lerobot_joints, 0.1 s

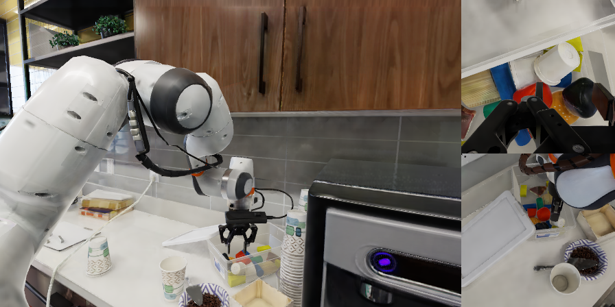R joints -33 32 30 -111 -21 137 -31, 617 -27 110, 0 2 -100, -65 76 2, 54. Camera -63 -418 548, 84 53 -11, 53 -85 2
{"j1.pos": -32.7, "j2.pos": 32.1, "j3.pos": 30.2, "j4.pos": -111.3, "j5.pos": -21.1, "j6.pos": 137.4, "j7.pos": -30.6, "grip.pos": 61}

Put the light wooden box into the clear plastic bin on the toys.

{"j1.pos": -39.5, "j2.pos": 21.8, "j3.pos": 35.7, "j4.pos": -115.8, "j5.pos": -16.6, "j6.pos": 132.3, "j7.pos": -43.5, "grip.pos": 39}
